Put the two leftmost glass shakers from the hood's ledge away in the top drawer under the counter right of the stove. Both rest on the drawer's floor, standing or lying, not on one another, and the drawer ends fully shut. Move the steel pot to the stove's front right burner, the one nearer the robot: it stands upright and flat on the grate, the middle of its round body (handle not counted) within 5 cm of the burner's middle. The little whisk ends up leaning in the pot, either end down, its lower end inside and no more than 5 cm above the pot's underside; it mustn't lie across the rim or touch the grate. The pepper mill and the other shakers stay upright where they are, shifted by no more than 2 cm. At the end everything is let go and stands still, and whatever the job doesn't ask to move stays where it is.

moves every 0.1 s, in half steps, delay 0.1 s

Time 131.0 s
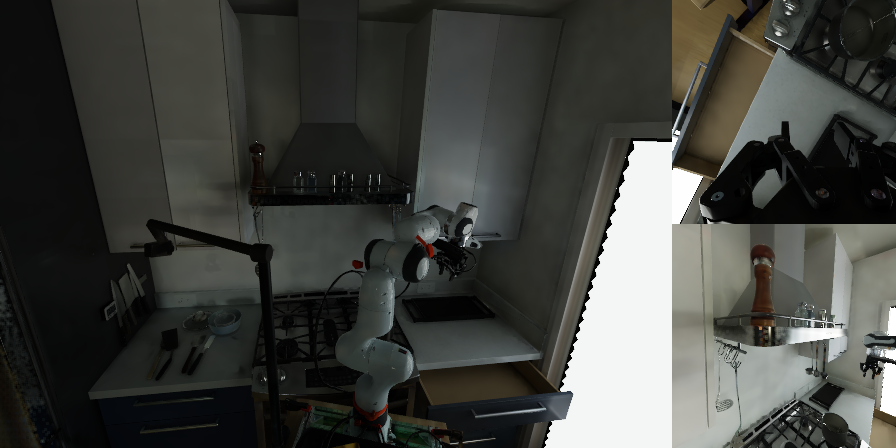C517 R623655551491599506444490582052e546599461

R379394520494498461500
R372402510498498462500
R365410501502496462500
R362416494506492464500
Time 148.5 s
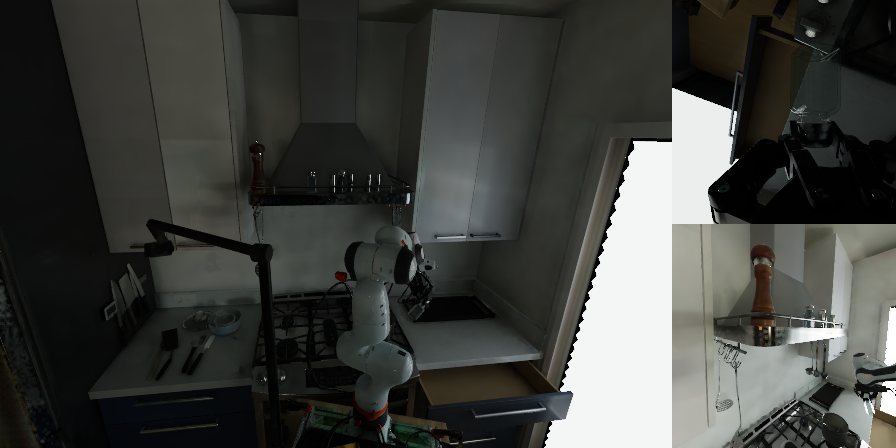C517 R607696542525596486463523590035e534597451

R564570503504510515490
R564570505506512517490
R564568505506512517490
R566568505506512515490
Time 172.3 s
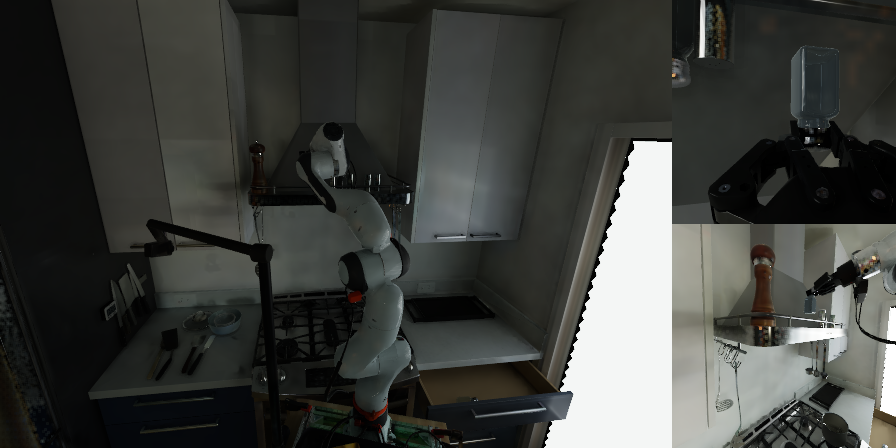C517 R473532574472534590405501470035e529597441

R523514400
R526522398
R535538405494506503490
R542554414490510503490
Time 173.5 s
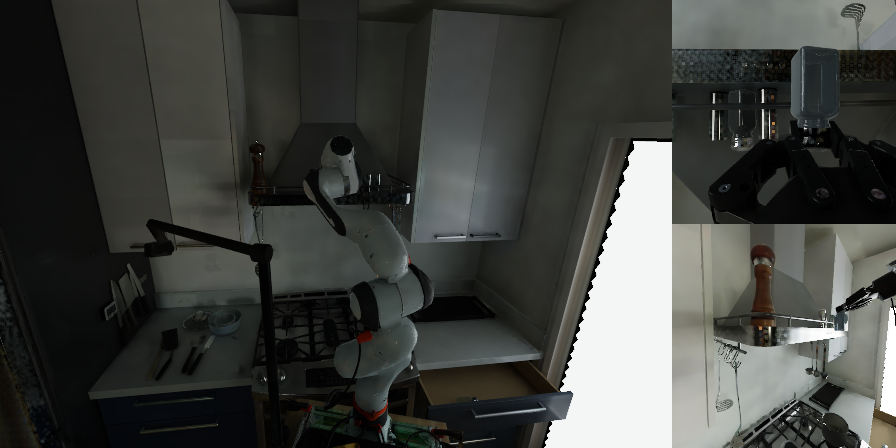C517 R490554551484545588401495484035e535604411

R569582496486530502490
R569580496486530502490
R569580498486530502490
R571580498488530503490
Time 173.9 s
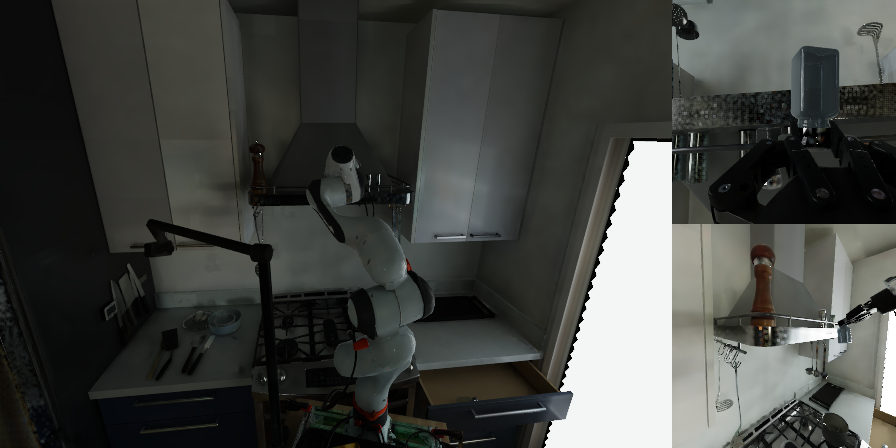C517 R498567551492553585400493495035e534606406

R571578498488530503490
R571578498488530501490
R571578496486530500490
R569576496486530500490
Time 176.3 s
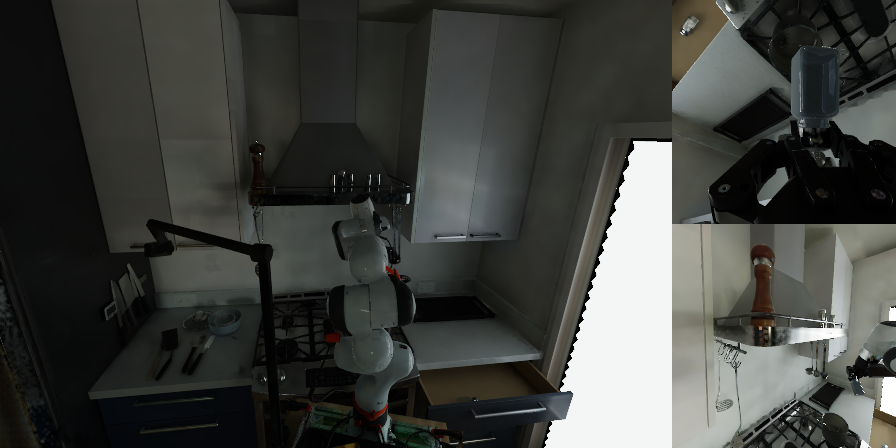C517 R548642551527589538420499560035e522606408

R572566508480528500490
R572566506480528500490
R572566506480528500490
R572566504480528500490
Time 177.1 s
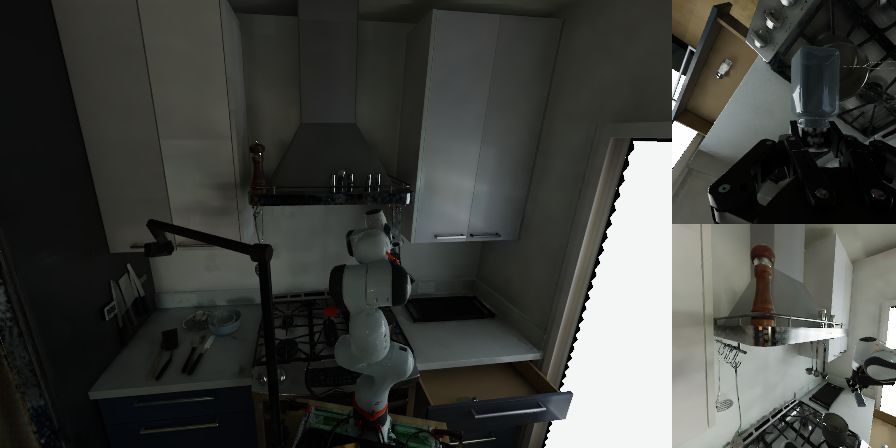C517 R565666550527595513434509574035e522600424

R571566496486524502490
R573566496488524503490
R573568494490524503490
R573568496492522503490
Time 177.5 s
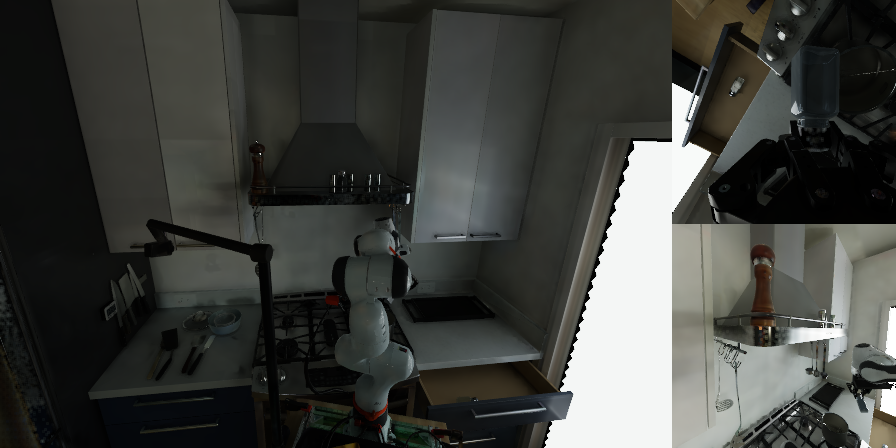C517 R573677547523597502440512579035e525598431

R573570498494522503490
R573570498496522504490
R573572496496522504490
R573570496495520506490
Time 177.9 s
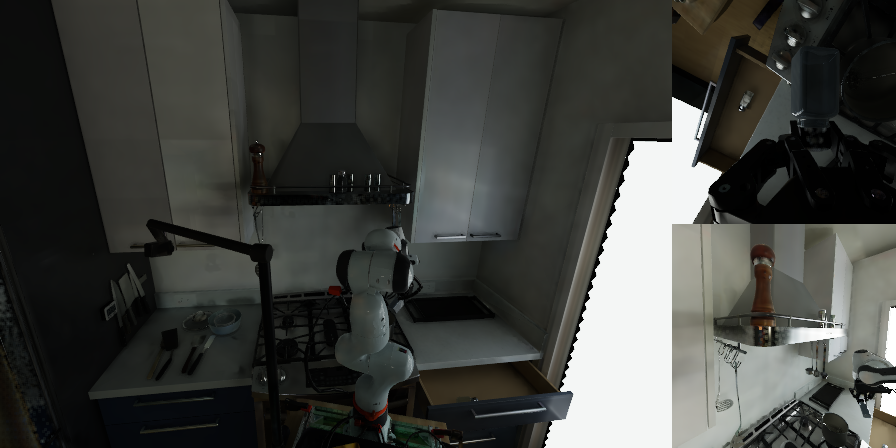C517 R582689545519598496447514584035e528597438

R571572494497520506490
R571572494497520508490
R567572494499520508490
R567572492499518510490
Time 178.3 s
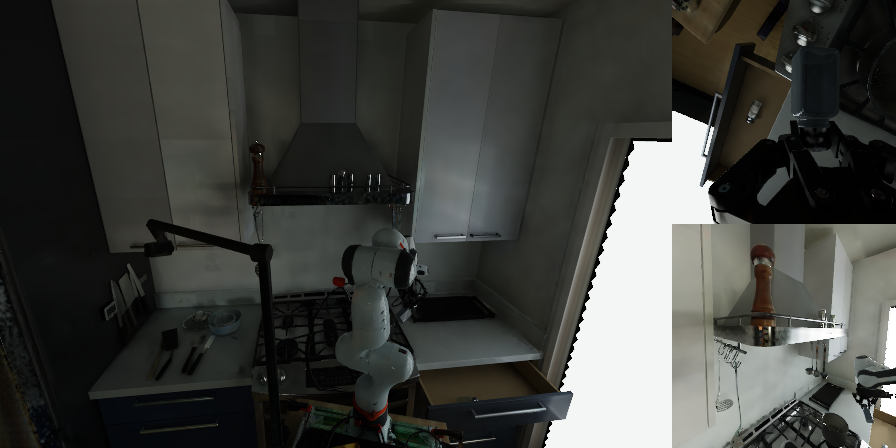C517 R591700541514599491453515587035e532596445

R565574491501518510490
R565574491501516510490
R566574489503516510490
R568574488503516512490
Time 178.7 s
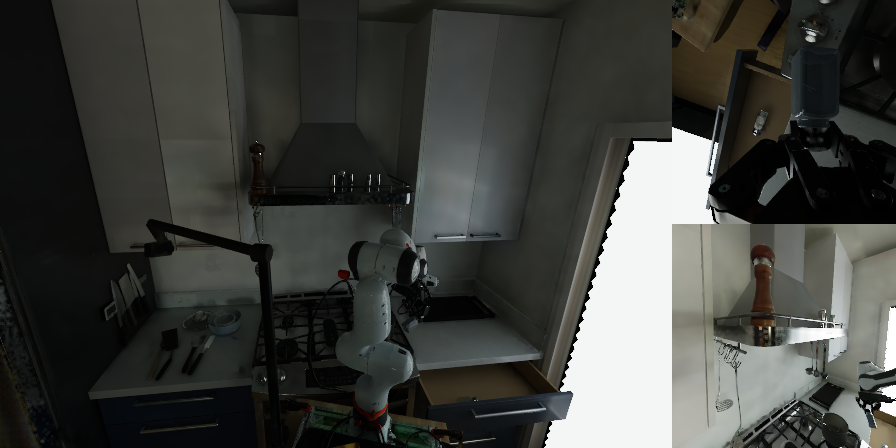C517 R599711537507599488460514591035e537597452

R568574488503516512490
R568574486503516510490
R570574488503514510490
R570572490503514510490
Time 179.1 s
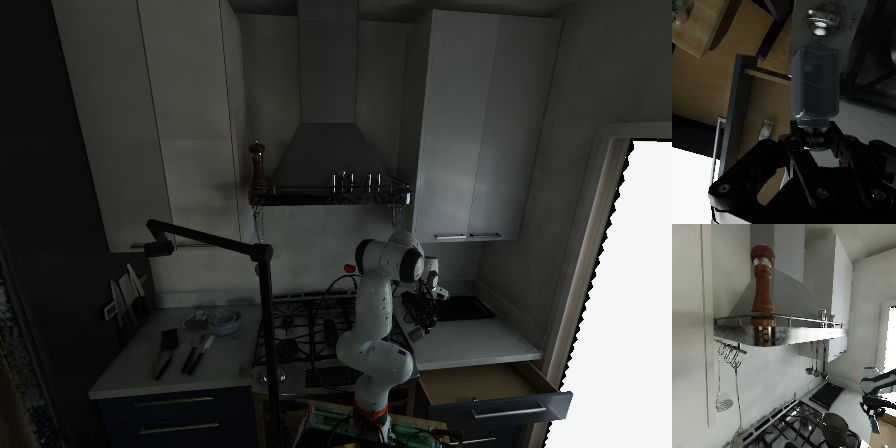C517 R606723533499599488466511593035e542598459

R574572488503514510490
R576572488503514510490
R578572489503514510490
R578574489505516511490
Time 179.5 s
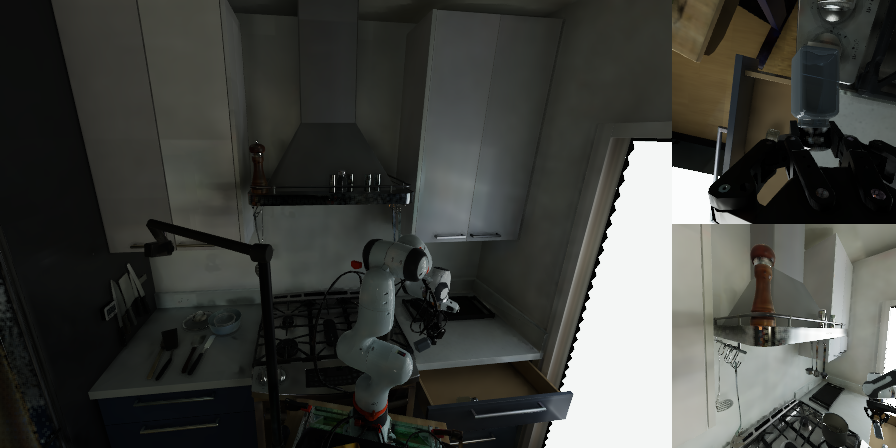C517 R613734528492599489472508596035e549601466

R578576487505516511490
R578576485505514511490
R578578483505514511490
R578578483505514511490
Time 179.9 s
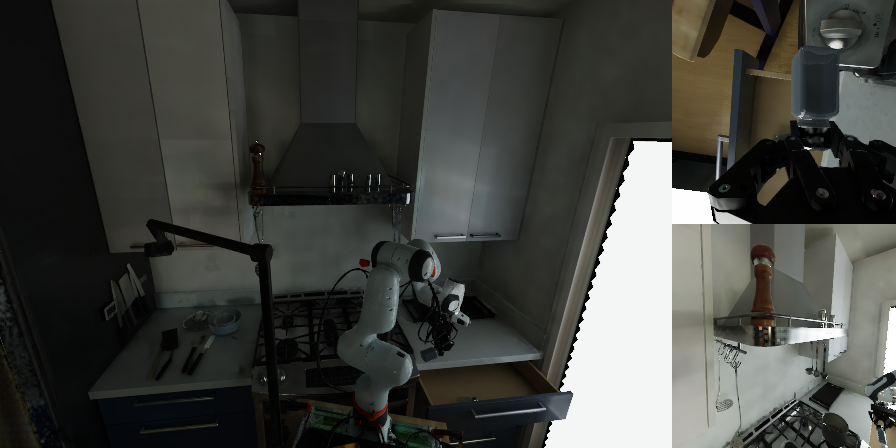C517 R621744523484598491478505597035e557606473

R578578483505514511490
R574584486505512511490
R568590490503510508490
R561592493503510506490
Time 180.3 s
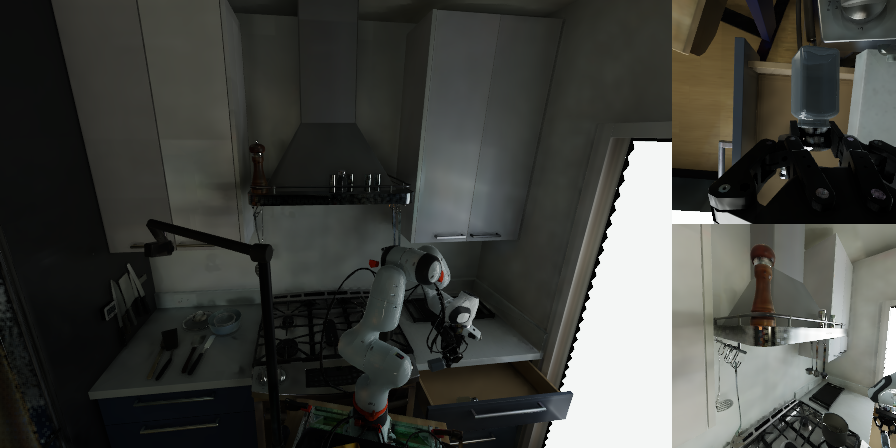C517 R629755518478597494484502599035e566612479

R550598502504508504490
R542602507504506502490
R535604510504506502490
R531606514504504502490
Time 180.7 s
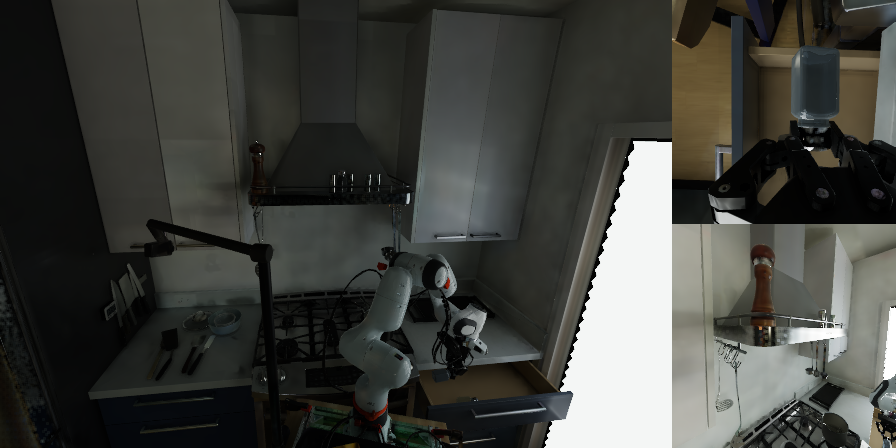C517 R633769516475597495486502599035e574620485

R527608513
R526608515
R524610515
R522608515
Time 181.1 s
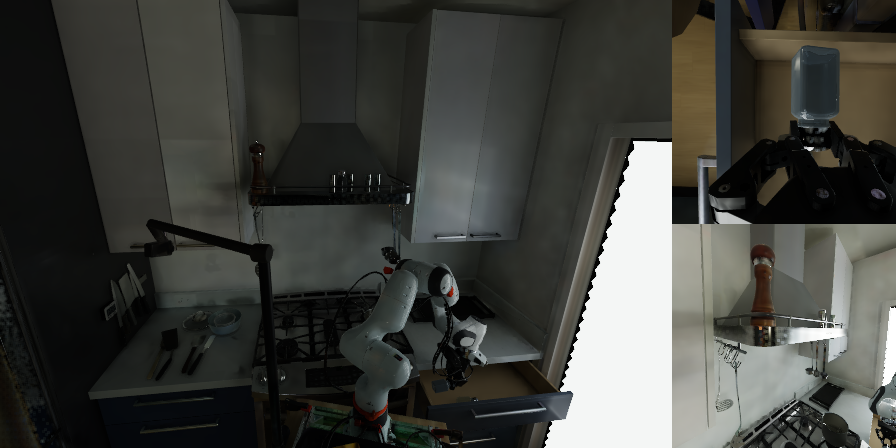C517 R634783516474596494487502599035e581630490

R522602517504504498490
R520580516504504498490
R520568516506504499490
R518558516506504499490
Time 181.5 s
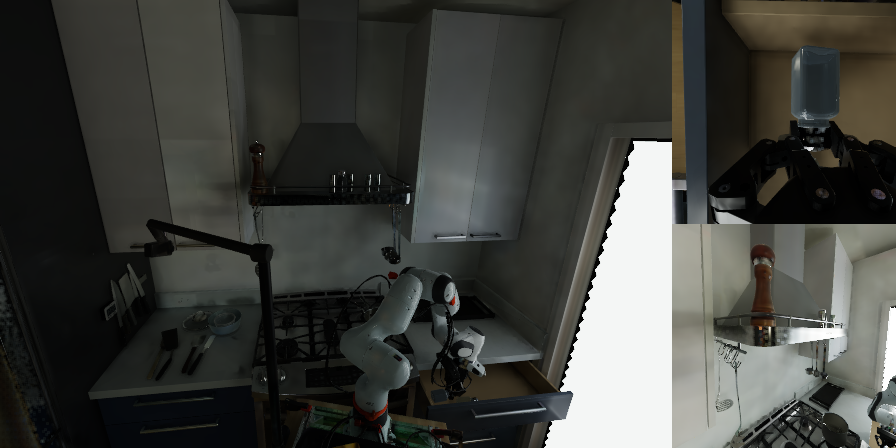C517 R634796516474596494487503599035e585638493

R518552516506504499490
R518548516506504499490
R516542516506504501490
R514538516506504501490
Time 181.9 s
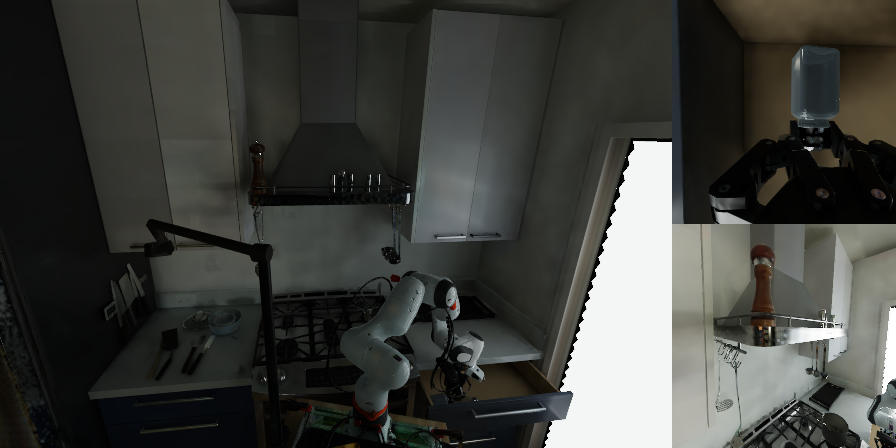C517 R634802516474596494487502599035e587643494

R515530514506504499490
R515528514506504499490
R515526514504504498490
R513528514
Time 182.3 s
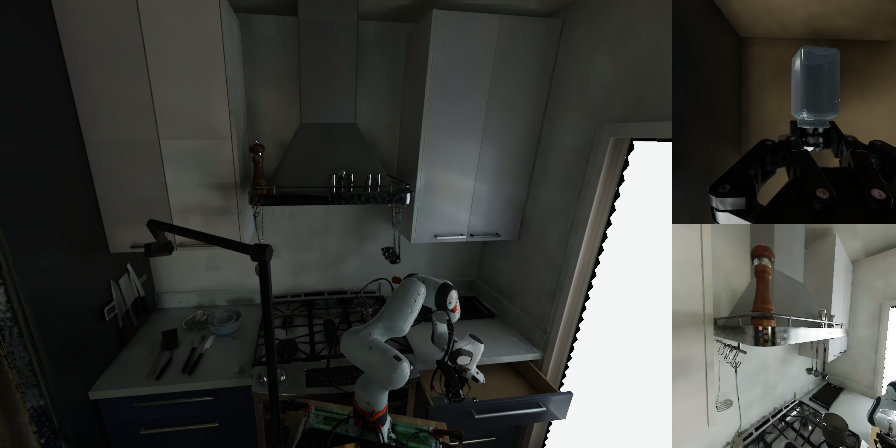C517 R635805516474596494487502599035e589646495

R513526514504504498490
R513522514506504499517
R513518514506504499517
R513514514506504499517
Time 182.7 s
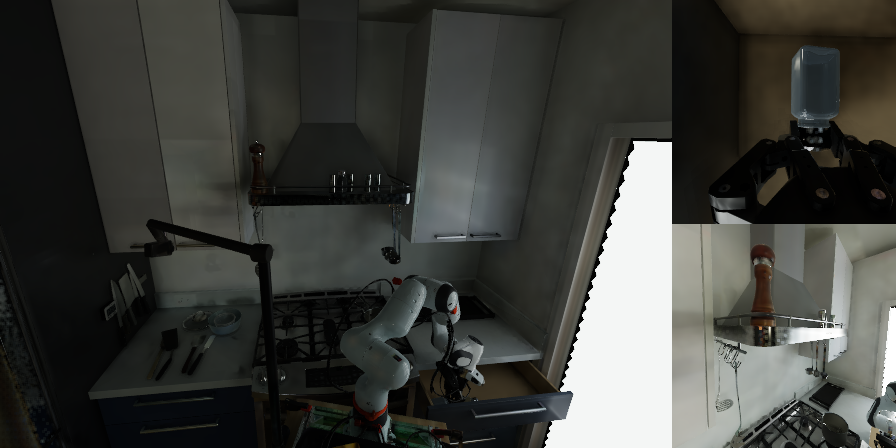C517 R635806516474596494487502599040e589647495

R513512514506504501511
R511512513506504501500
R509510509
R506510505
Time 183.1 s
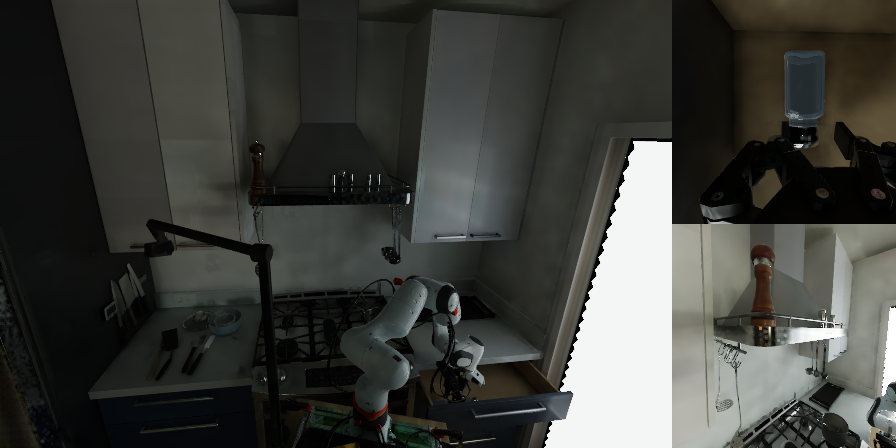C517 R636807517474596496488500599052e590648494

R504506502
hold
hold
hold
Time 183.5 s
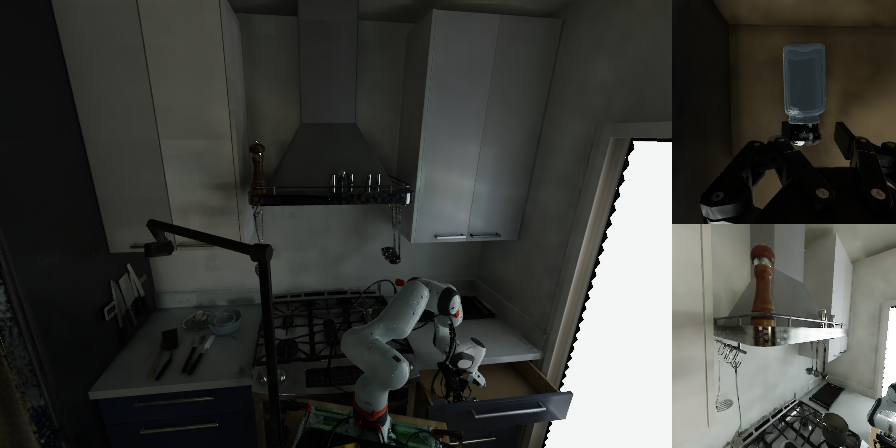C517 R637808518474596497488499599052e591649494

hold
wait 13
R498458498
R498418498
R496376496
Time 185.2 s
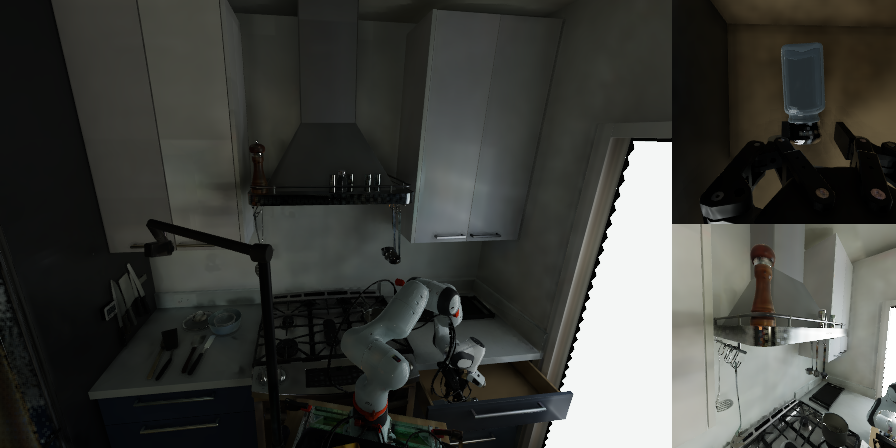C517 R637806518475597498488499599052e590646493

R491344495
R483326490
R479322486
R490332467506502503500
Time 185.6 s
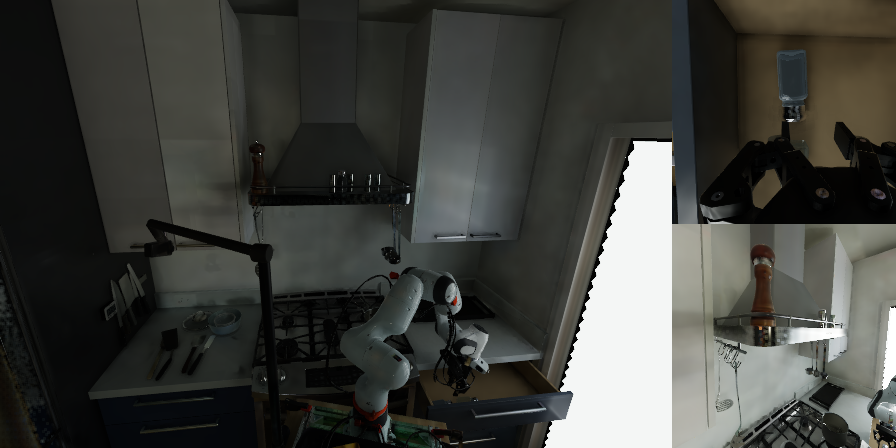C517 R639785520476597500488497599052e583633489

R499344452516504500500
R512388429528504499500
R522426416540504501500
R530464413548506499500
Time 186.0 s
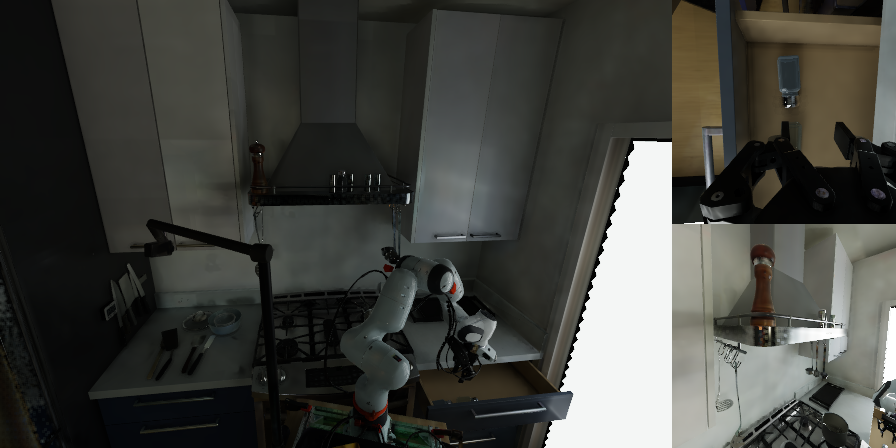C517 R643766514478597512490486599052e579621479

R538486418551506496500
R543498424551504492500
R548502433551504490500
R549502437551504490500
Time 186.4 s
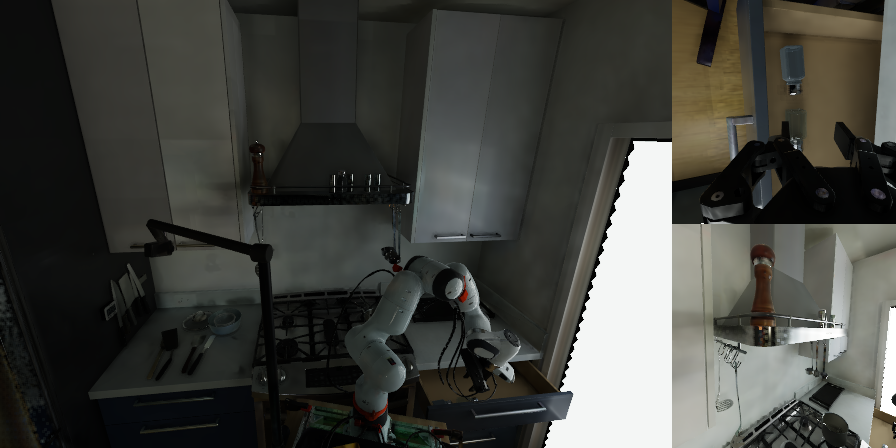C517 R649765501482591537493461592052e583618467

R551502441553504492500
R553506444555502494500
R561510444555502494500
R565522443555502494500
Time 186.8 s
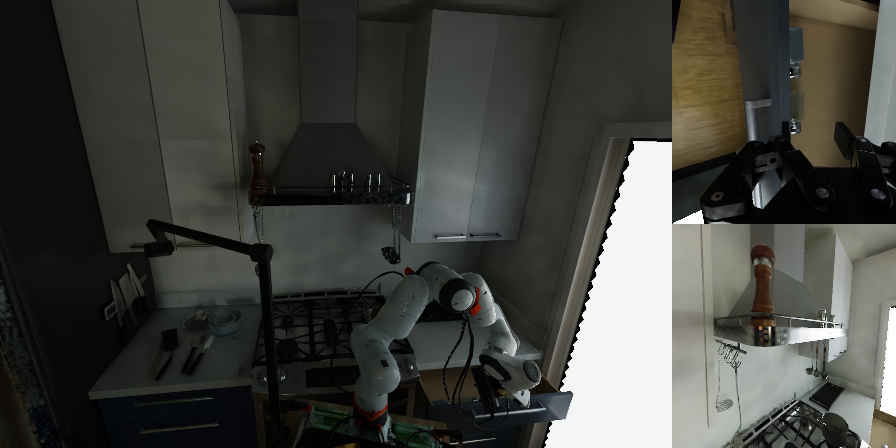C517 R655765490487580559494440580052e589621455

R565532441555502496500
R553532458545502497500
R551546459540500499500
R549554461538500500500
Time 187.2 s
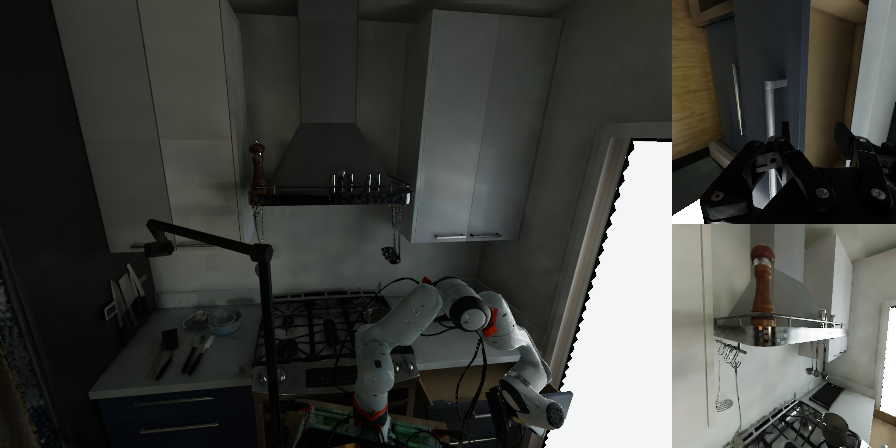C517 R661768479491566575494424565052e597630444

R547556461538498502500
R540570480536500502500
R536584502534500502500
R526568515526498501500
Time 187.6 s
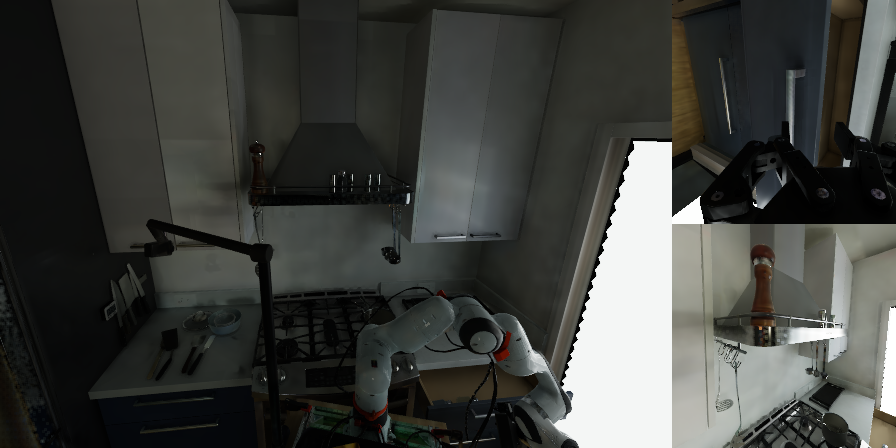C517 R665777474491554584495416554052e604642437

R519558542518498500500
R515544560512498499500
R511532564510498501500
R510528555506500501500
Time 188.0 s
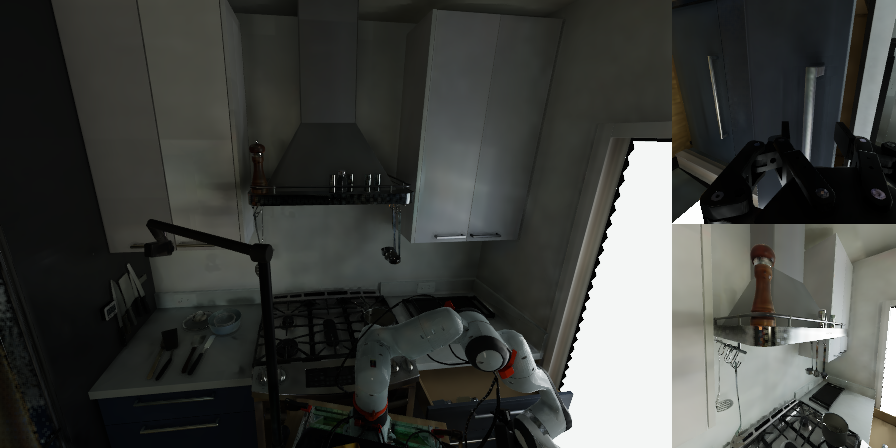C517 R665785482489548587495412548052e608651436

R510526539
R511526527
R511520513500500498460
R511516505500500498460
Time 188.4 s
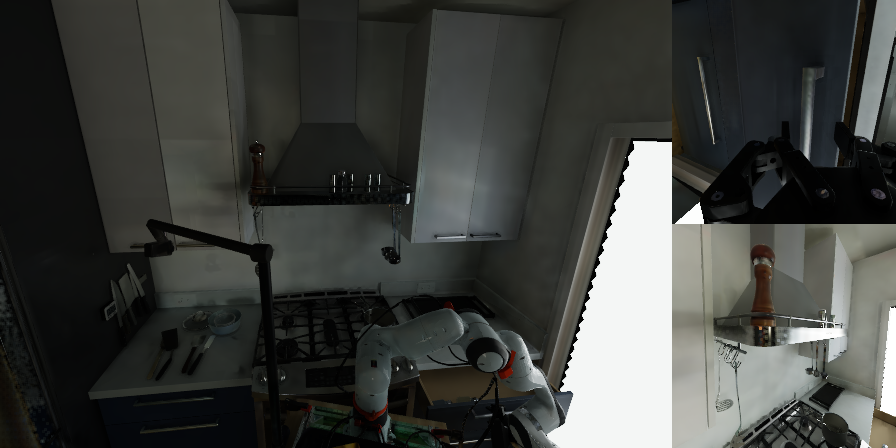C517 R665787487489547588495412547049e609653438

R512512501500500498460
R512512499500502498460
R512512501500502498469
R510512501500502500478
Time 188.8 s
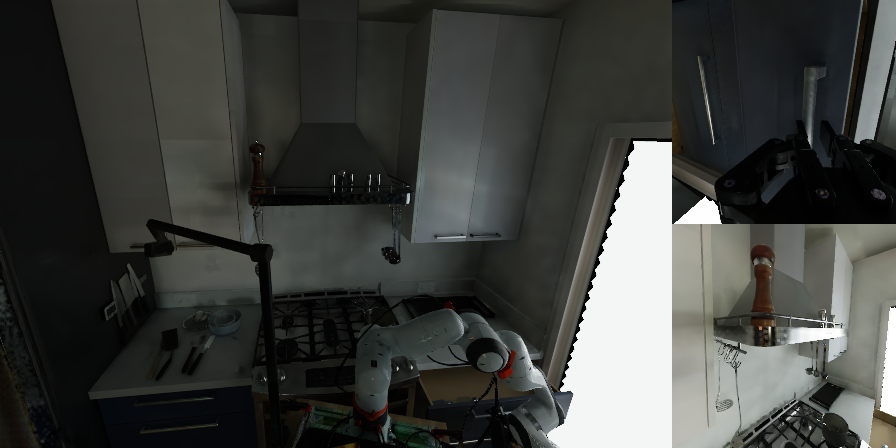C517 R665788487489548587495412548013e609654438

R509504505504500500487
R509504505504500500487
R509504505504500500487
R509504505
R509504505
R509504505
R509504505
R506504535
R503504565
R500504585
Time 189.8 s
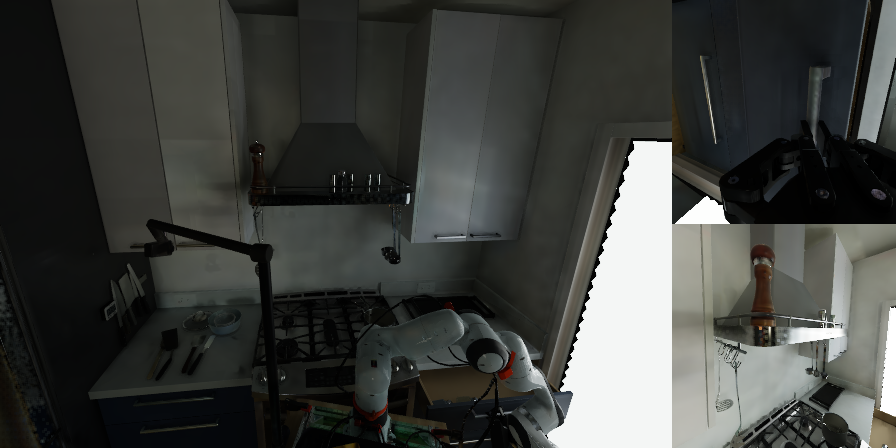C517 R665788488489548587494412547013e610654439

R498504604
R497504616
R496504620
R497504618
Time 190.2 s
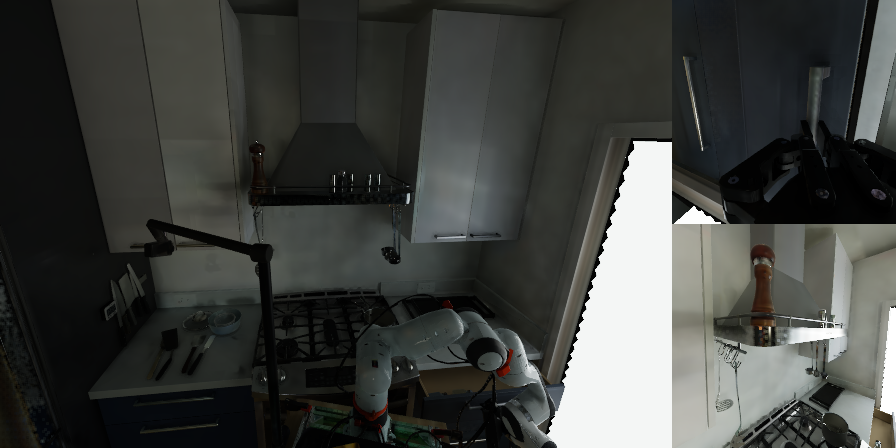C517 R663788502488545588494411545013e610655443

R497504614
R498504606494504499490
R498504602494504499490
R499504599494504499490
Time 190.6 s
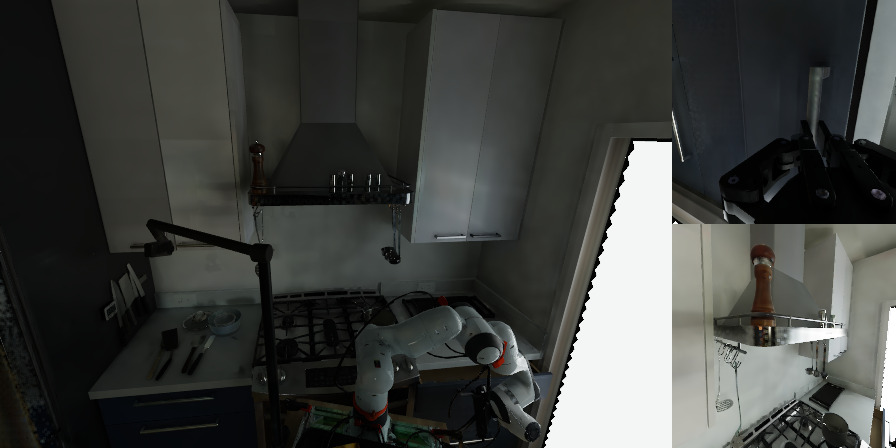C517 R661788519488545588494411545013e610655450

R499504597494504499490
R503504567
R503504561
R504504555
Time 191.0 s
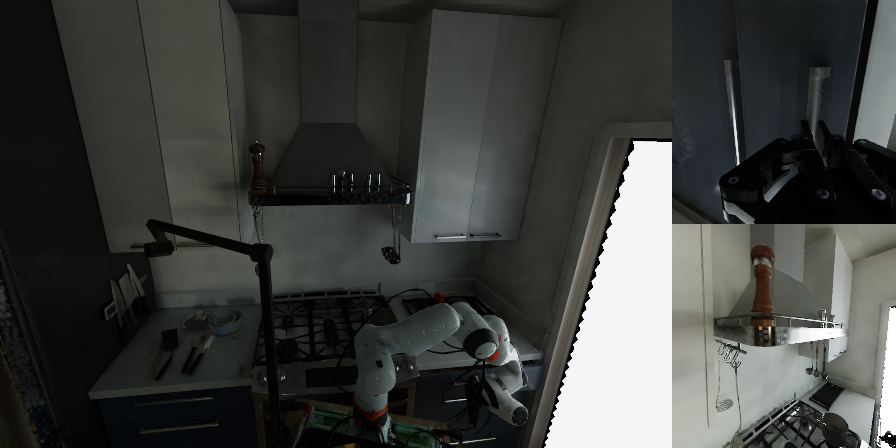C517 R660788531489546588494411545013e610655455

R504504551
R507504549
R507504545
R507504541
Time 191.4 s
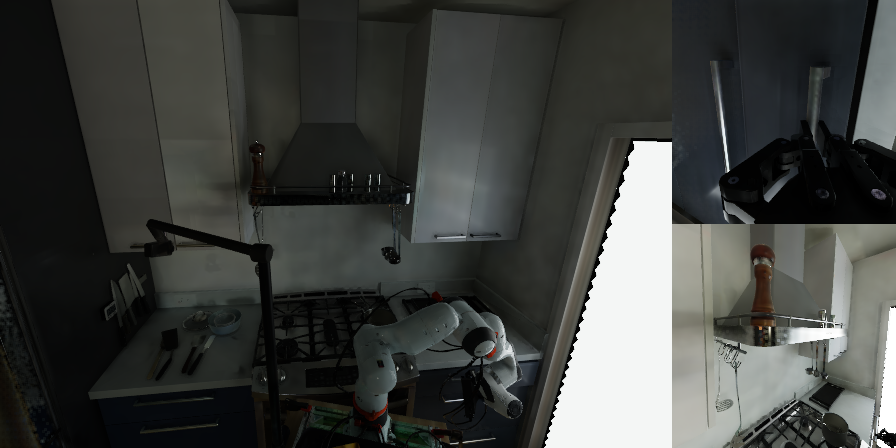C517 R659788537489546588494411546013e609656458

R508504533
R509504527
R509504525
R510504521
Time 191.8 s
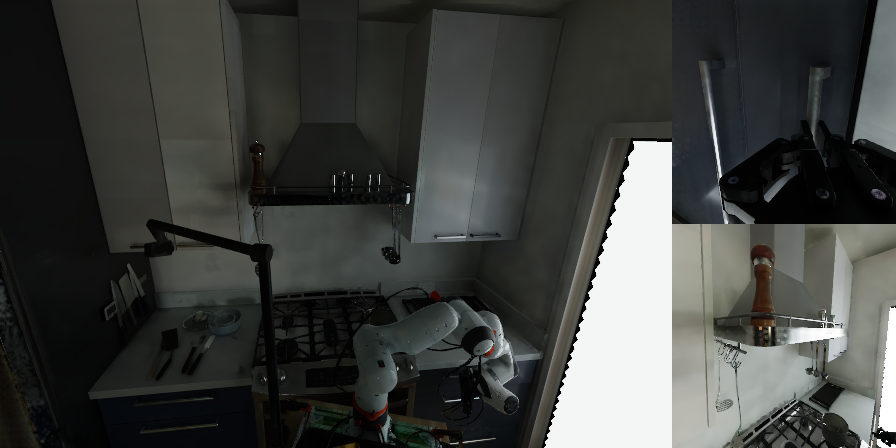C517 R659788541489546588494411546013e609656460

R509504523
R509504525
R509504525
R509504525498502500521
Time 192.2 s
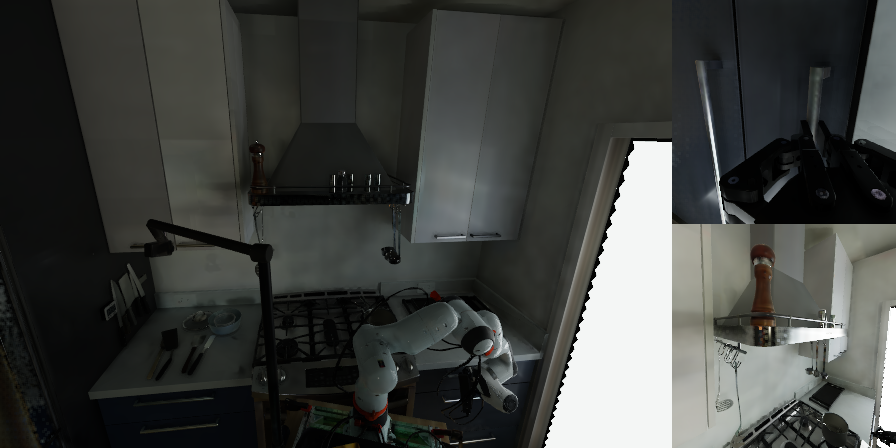C517 R658788541489546588494411546013e609656461

R509504525498502500521
R509504525498502500521
R504508517496502502512
R502508504
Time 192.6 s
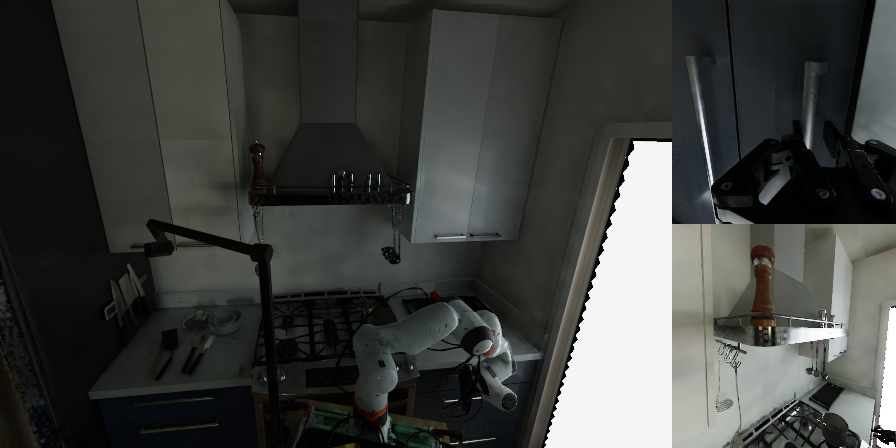C517 R659788545489546588493411545035e609657461

R500506498
R500502496
R500500496
hold
